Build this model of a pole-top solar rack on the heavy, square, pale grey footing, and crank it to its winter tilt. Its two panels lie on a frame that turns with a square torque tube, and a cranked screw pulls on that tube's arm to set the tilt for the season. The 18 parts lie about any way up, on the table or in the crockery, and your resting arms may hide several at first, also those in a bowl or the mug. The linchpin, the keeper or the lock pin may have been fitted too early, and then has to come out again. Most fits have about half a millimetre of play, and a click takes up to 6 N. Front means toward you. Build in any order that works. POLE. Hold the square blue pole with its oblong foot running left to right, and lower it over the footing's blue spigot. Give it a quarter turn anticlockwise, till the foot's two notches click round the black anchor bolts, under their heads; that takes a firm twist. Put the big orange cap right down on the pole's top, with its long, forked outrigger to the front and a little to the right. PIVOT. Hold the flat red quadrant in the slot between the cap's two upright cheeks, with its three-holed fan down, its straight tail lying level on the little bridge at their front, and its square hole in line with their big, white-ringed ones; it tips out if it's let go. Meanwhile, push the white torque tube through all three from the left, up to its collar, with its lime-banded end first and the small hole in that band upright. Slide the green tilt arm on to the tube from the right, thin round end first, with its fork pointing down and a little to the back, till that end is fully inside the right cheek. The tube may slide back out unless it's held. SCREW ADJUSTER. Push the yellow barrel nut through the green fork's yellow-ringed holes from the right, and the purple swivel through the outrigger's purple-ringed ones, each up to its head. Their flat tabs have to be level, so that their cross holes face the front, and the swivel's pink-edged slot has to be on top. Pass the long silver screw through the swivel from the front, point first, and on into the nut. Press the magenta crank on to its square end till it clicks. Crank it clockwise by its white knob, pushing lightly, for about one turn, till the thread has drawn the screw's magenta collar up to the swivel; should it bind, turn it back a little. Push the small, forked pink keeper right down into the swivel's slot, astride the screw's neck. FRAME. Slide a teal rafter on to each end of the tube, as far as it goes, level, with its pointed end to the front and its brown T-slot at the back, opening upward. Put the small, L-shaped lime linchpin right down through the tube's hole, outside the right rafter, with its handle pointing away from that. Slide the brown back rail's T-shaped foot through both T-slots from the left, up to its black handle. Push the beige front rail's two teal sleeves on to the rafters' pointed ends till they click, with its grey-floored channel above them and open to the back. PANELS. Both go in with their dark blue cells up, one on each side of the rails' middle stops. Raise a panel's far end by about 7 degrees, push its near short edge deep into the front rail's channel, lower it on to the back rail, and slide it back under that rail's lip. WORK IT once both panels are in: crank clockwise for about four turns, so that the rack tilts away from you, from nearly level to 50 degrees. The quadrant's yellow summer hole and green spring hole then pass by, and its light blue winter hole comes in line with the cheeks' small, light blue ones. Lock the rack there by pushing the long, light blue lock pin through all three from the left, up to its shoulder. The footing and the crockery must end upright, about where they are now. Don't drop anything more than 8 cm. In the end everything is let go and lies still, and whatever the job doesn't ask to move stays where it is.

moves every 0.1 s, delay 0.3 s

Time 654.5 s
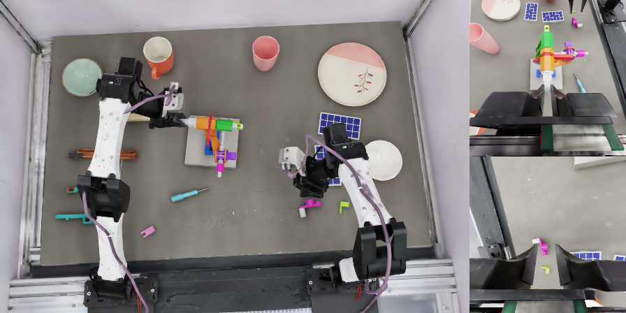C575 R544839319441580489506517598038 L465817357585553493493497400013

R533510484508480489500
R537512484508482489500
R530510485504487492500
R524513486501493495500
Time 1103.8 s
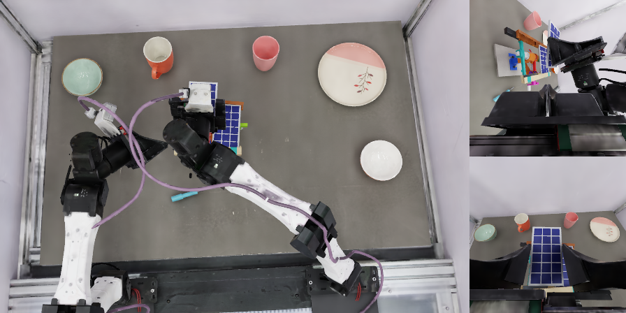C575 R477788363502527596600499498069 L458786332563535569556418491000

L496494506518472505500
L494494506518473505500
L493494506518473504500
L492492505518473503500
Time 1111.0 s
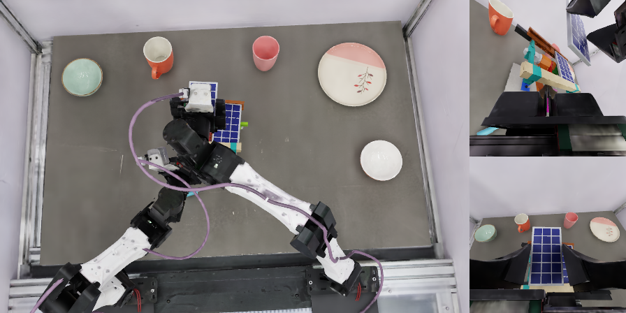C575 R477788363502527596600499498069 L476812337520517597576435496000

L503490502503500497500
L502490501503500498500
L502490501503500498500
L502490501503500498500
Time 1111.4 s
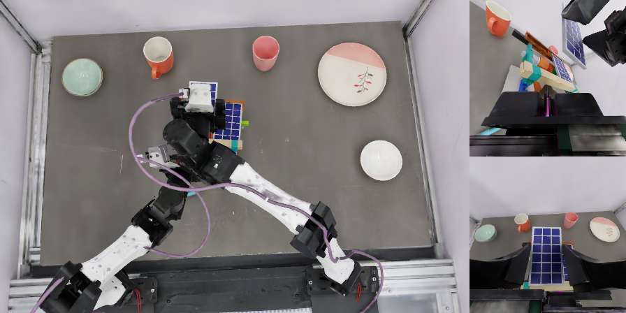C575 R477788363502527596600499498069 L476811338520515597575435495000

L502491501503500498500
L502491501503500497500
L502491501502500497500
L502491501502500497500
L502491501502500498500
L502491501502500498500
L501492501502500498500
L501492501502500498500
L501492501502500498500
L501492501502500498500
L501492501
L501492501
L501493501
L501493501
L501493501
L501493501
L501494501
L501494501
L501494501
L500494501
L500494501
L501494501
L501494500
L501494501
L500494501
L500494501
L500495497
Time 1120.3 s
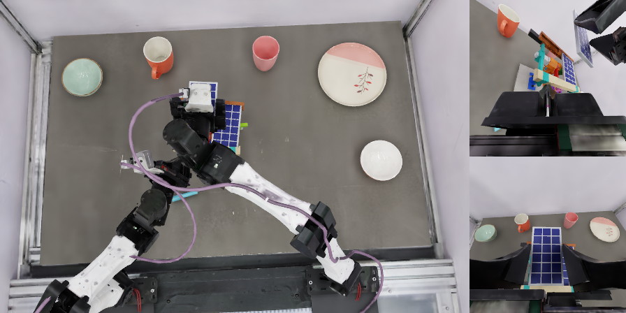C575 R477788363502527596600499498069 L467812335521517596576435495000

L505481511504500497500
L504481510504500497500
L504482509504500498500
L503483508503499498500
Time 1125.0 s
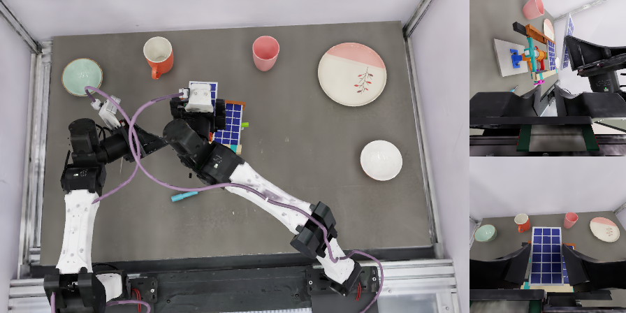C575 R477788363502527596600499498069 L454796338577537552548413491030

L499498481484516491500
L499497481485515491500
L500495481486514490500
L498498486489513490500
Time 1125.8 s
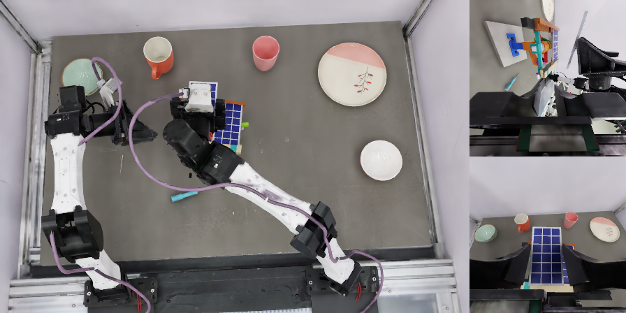C575 R477788363502527596600499498069 L447801343589539522541409495030

L502499491493501492500
L503497493494501492500
L503496494494500492500
L503498494494500492500
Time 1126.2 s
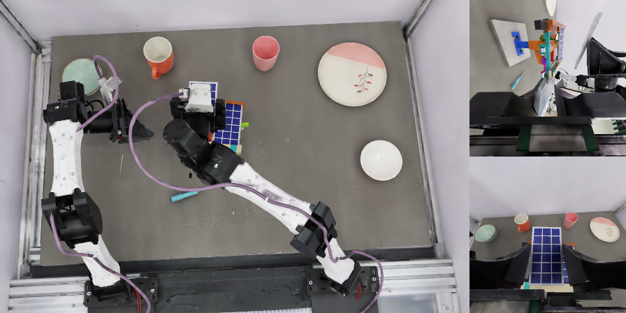C575 R477788363502527596600499498069 L444806345590539518540409496030

L503498495493500493500
L503498495493500493500
L504497494493500493500
L505494494494500493500
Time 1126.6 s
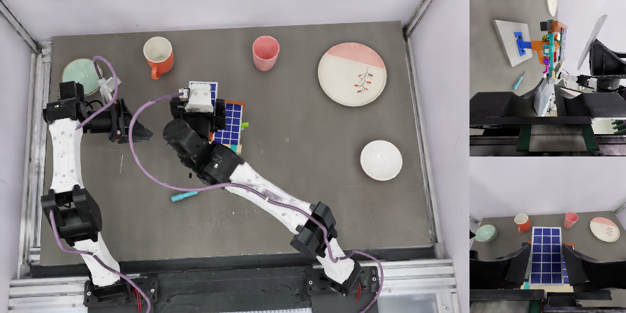C575 R477788363502527596600499498069 L443808345590539518540409496030

L505490493495500493500
L505489492495500493500
L505489492495500493500
L505489492495500493500
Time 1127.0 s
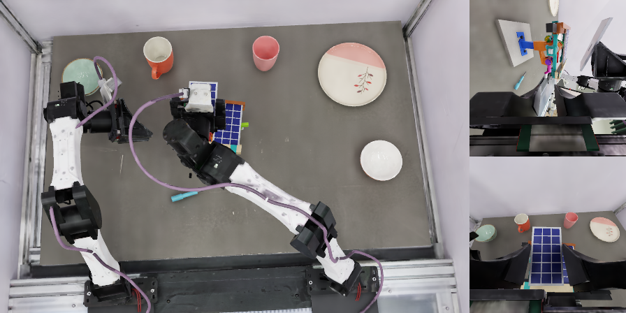C575 R477788363502527596600499498069 L443810346590539517540408498030

L505490493495500494500
L504492493496500495500
L503495495497500497500
L502497497
L501499498
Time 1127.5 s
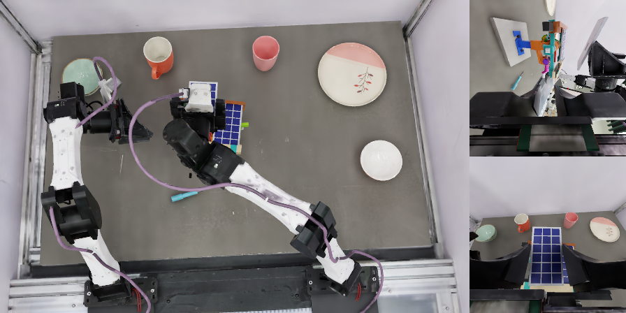C575 R477788363502527596600499498069 L444808345592535517536407500030

hold
hold
hold
R498503498498500500490
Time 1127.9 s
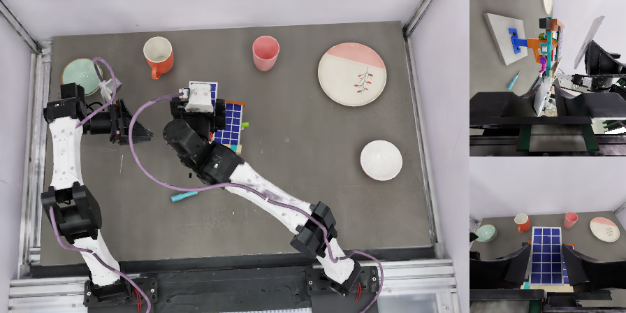C575 R477788363502527596600499498069 L444807344593534516534406501030

R496507497497501500490
R495508497496501500490
R495510499496501500490
R496510498496502500490
R495508498496501500490
R495507498496501501490
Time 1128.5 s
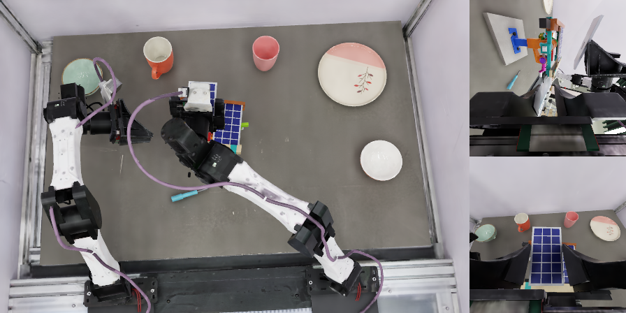C575 R476789363503529596600499497069 L444807344593534516534406501030

R495507497496501500490
R495508497496501500490
R495508497496501500490
R495510496496501500490
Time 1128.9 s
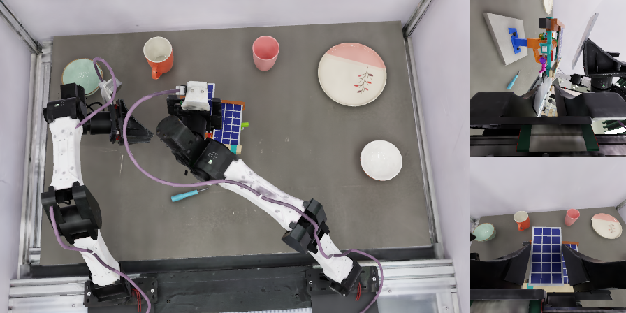C575 R475791364505532595600500495069 L444807344593534516534406501030

R495510496496501500490
R494510496496501501490
R493510496497500502490
R493512497
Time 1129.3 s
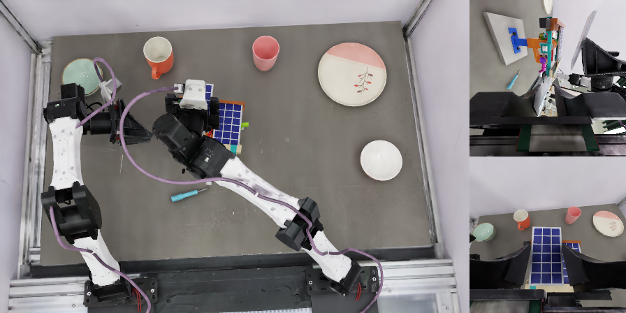C575 R474793364506534594600500494069 L444807344593534516534406501030

R493513497
R493514497
R494517497
R493519497
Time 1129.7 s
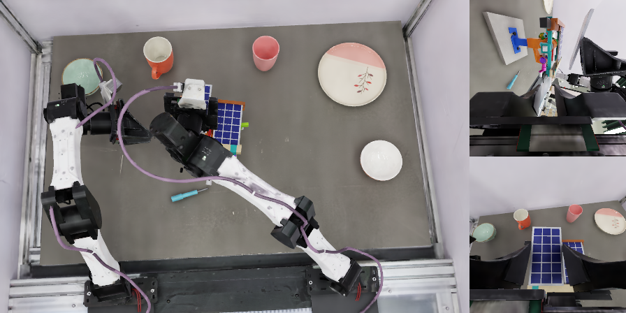C575 R473794365506535594600502493069 L444807344593534516534406501030

R494518497
R494508497500499503490
R495504496501499503490
R497501496501499504490
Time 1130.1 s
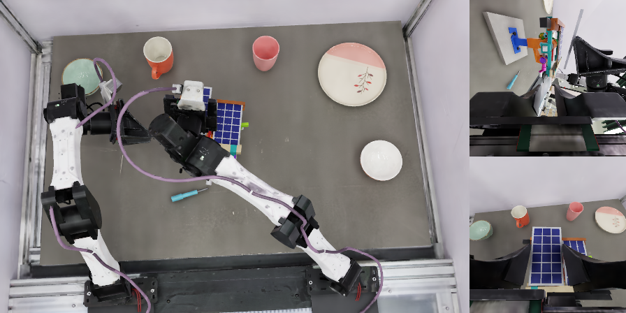C575 R473798365507536593600499493069 L444807344593534516534406501030

R498499495501499503490
R499493495501499504490
R499485495502499505490
R499483495502499505490
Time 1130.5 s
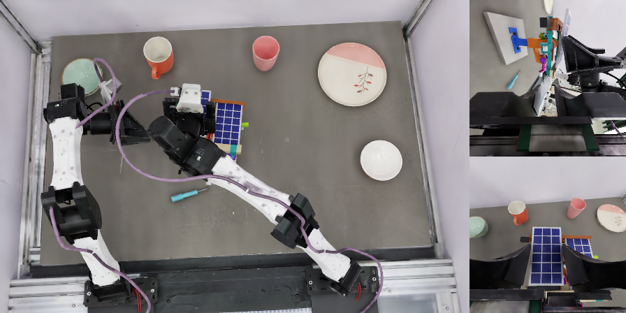C575 R472806365508538592600496493069 L444807344593534516534406501030

R500484494502499505490
R500484494501499505490
R501484494501499504490
R500483495502499504490
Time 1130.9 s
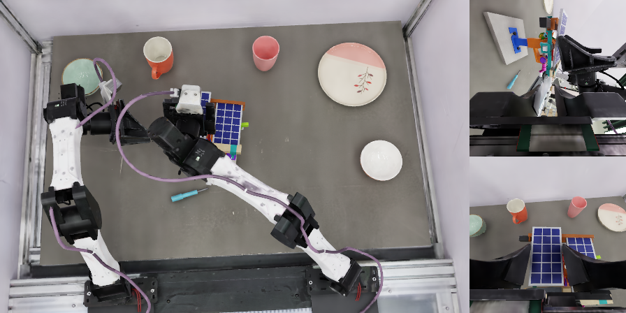C575 R472806365508538592600496493069 L444807344593534516534406501030

R500487496501499503490
R499494497
R498502499
R498507500
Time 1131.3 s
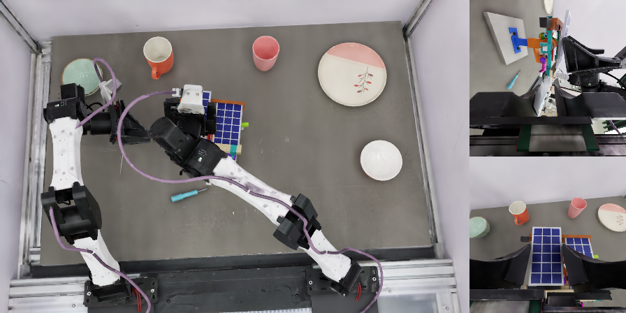C575 R472802364506537593600500493069 L444807344593534516534406501030

R499508501
R499507501
R499507501
R499507501
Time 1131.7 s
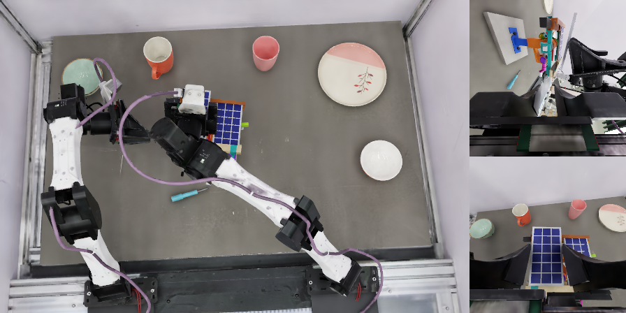C575 R472800363505536593600502494069 L444807344593534516534406501030

R499507501
R499507501
R499506501
R497507501501500499490
R496507502502500500490
R496507501
R496505501503499501490
R497501501503499501490
R498500501504499501490
R499494500504499501490
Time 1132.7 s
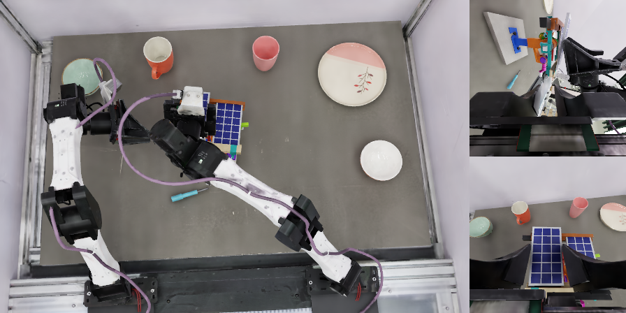C575 R471804363505537593600501494069 L444807344593534516534406501030

R501493498503498501490
R504493497
R504494497
R503494498
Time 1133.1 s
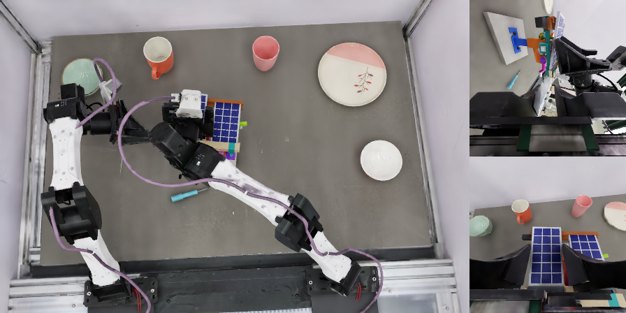C575 R470808364504535594600502495069 L444807344593534516534406501030

R503494497
R503494497
R503494497
R504494497
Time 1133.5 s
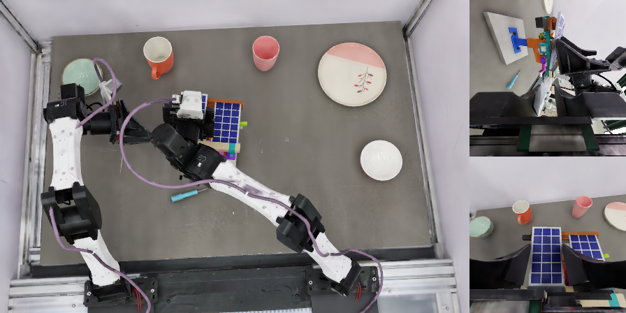C575 R470808364504534594600503495069 L444807344593534516534406501030

R503494498
R503495498
R502495499
R502495499
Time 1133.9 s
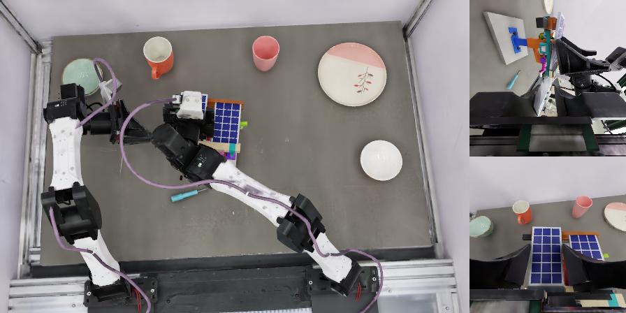C575 R470807363503534594600502495069 L444807344593534516534406501030

R502495499
R502495500
R502495500
R501496500
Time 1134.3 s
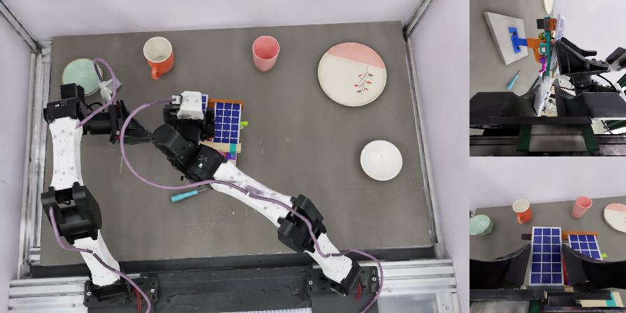C575 R470807363503535594600501496069 L444807344593534516534406501030

R500497500
R500498501
hold
R500498501
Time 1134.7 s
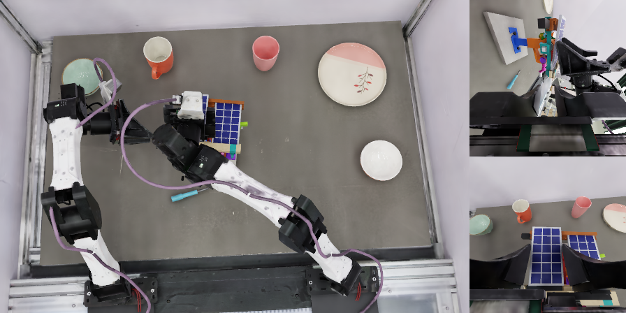C575 R471807363503535594600501497069 L444807344593534516534406501030

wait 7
R500497501500500499490
R499496501500500498490
R499494501
R498495501
R497501501499499498490
R497504501498499497490
R496507500498499497490
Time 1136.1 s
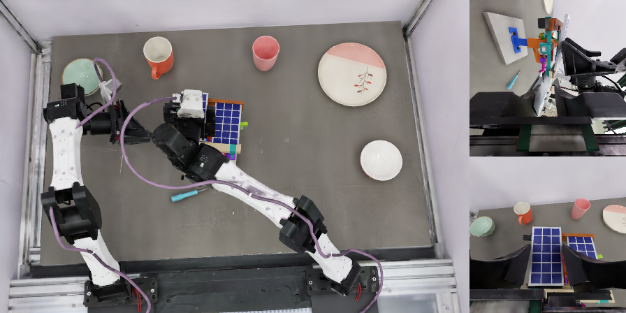C575 R470803363502534594600502497069 L444807344593534516534406501030

R496508500498499497490
R496514500498499497490
R495516499498499496490
R495516499498499497490
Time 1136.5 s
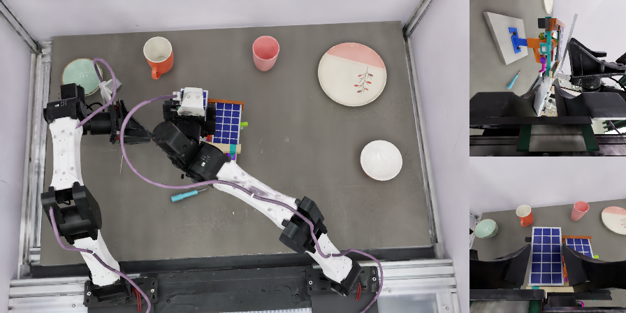C575 R471799363502533594600504497069 L444807344593534516534406501030

R495516498498499497490
R495516498498499497490
R495516498498499497490
R495516499498499497490
R496516499498499497490
R496516499498499497490
R497516500498499497490
R497515500498500497490
R498514501498500497490
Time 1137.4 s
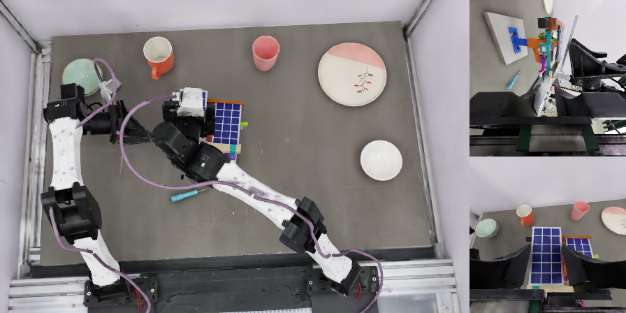C575 R470800363502533594600503497069 L444807344593534516534406501030

R498510501
R500502500
R501495499
R501493499
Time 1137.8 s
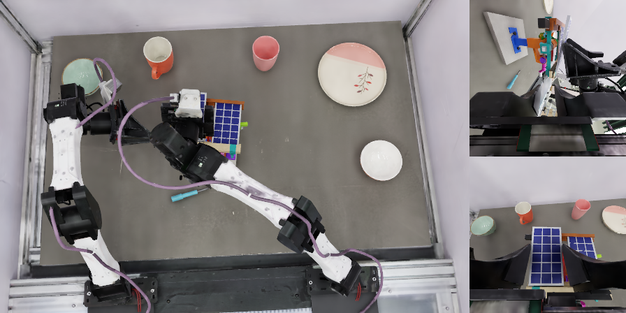C575 R469805363503535594600500497069 L444807344593534516534406501030

R501493500
R501492500
R500493500
R500493500
R500493500
R500492500
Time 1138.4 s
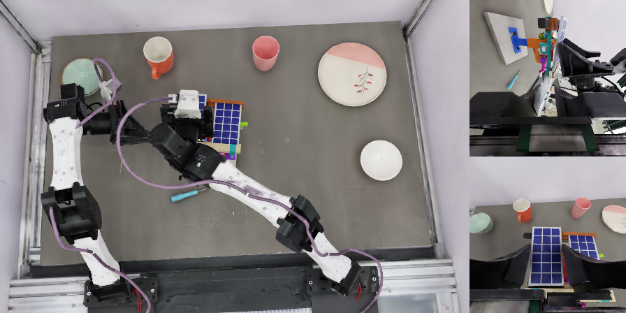C575 R469806363503536593600499497069 L444807344593534516534406501030

R500492500
R500493500
R500494500
R500496500
R500496500
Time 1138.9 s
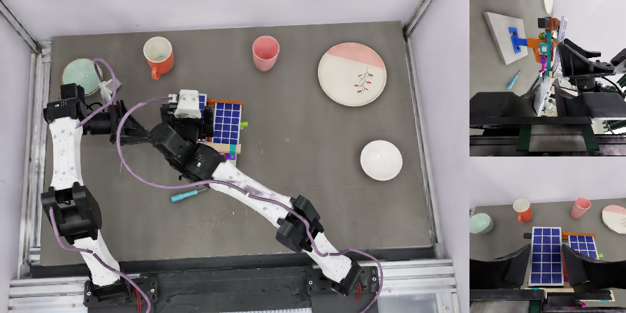C575 R469805363503536593600499497069 L444807344593534516534406501030

R501497500
hold
hold
hold
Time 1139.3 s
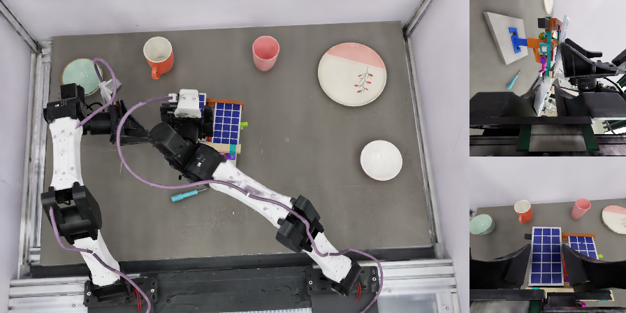C575 R469804363503535594600500497069 L444807344593534516534406501030

R501499499
hold
R501499499500499501490
R502500498
R502501498
R501504499
R498507500
R497509501
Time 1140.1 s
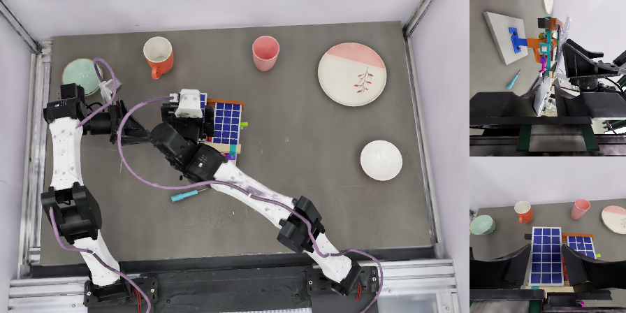C575 R470802362502535594600501497069 L444807344593534516534406501030

R497509501
R497508501
R497508501
R498506501
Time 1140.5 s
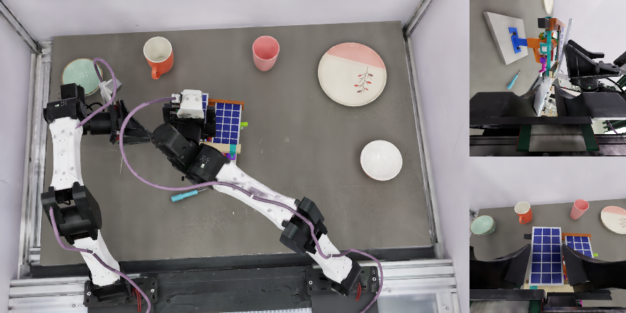C575 R471802362502535594600501498069 L444807344593534516534406501030

R498503501
R499503501
R500503501
R500504501
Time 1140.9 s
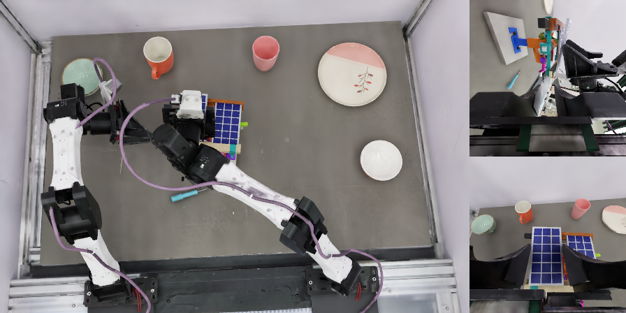C575 R470803362501535594600502498069 L444807344593534516534406501030

R500504501
R500504501
R500504500
R500504500
R500503500
R500503501
R500503500
R500503501
R500502500
R500502500
R500502500
R500502500
R500502500
R500502501
R500503501500500498490
R499503501
R499503501
R499501501
R499499501500500499490
R499497501
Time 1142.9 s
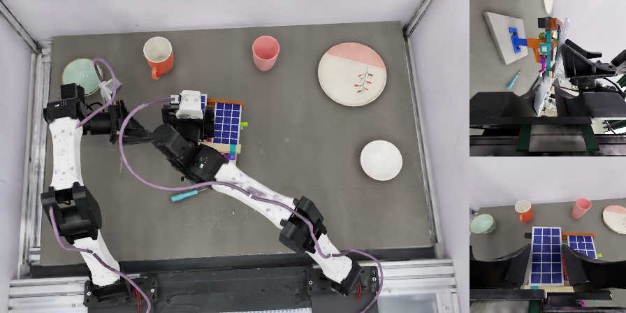C575 R470805362501536593600500498069 L444807344593534516534406501030

R499497501
R499495501
R500492501
R500491501
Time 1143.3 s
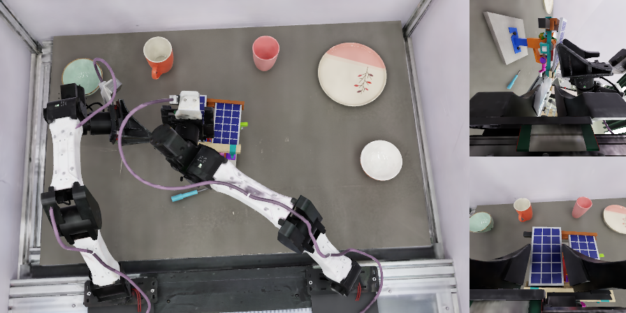C575 R469807362502536593600499499069 L444807344593534516534406501030

R500491501
R500492501
R501495500
hold
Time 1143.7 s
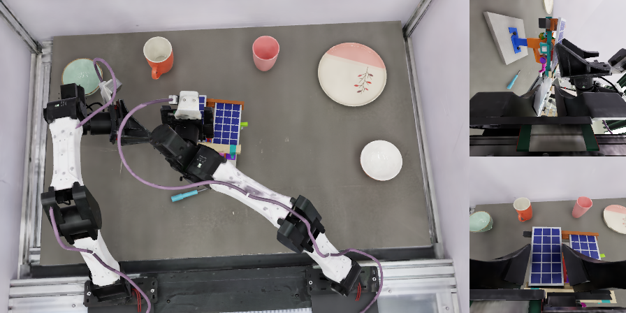C575 R469806362502536593600499499069 L444807344593534516534406501030

hold
hold
hold
hold
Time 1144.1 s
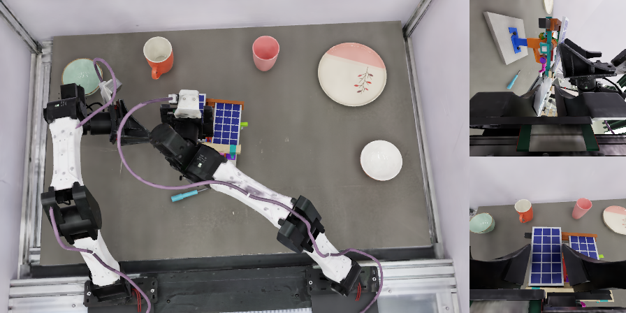C575 R469805362501536593600500499069 L444807344593534516534406501030

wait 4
R500500500501500499490
hold
R500500499502500500490
hold
R500500498503500501490
R499494498504500502490
R500493498504500502490
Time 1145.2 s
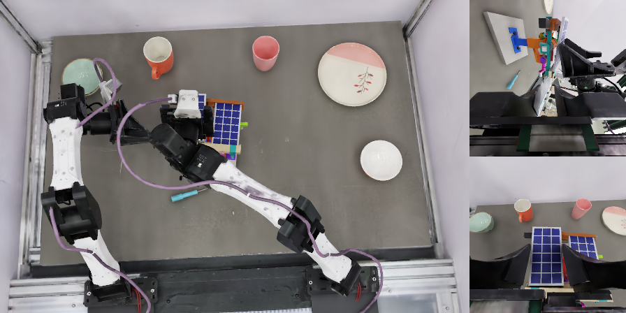C575 R469806362502536593600498499069 L444807344593534516534406501030

R500494497503499502490
R500496497503499502490
R500497497
R500497498
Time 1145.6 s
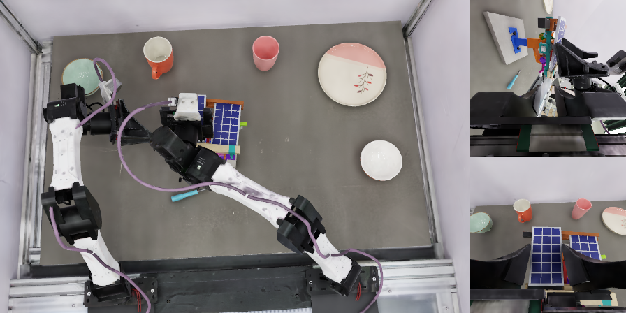C575 R469807362502533594600498498069 L444807344593534516534406501030

R500497498
R500498498
R500498498
R500498498
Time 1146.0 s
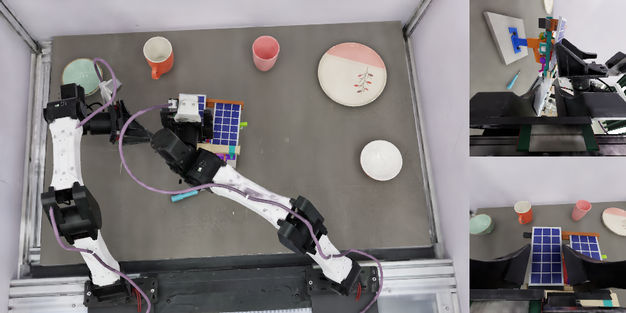C575 R469807362502531595600499498069 L444807344593534516534406501030

R500497498
R500498498
R500498498
R500498498
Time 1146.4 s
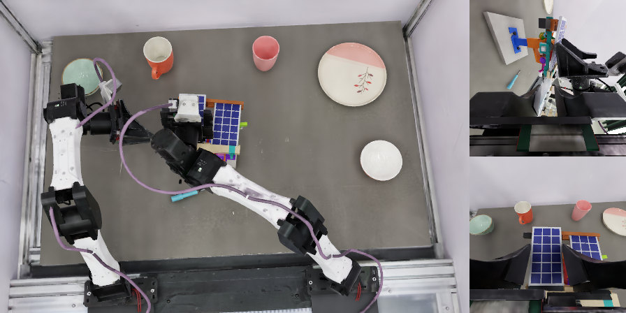C575 R469807362502530595600499498069 L444807344593534516534406501030

R499498498
R499497499
R499497499
R500498499
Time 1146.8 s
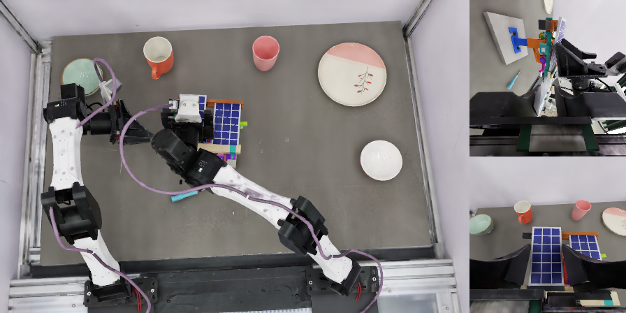C575 R469807362502531595600499499069 L444807344593534516534406501030

R500498499
R500498500
hold
hold
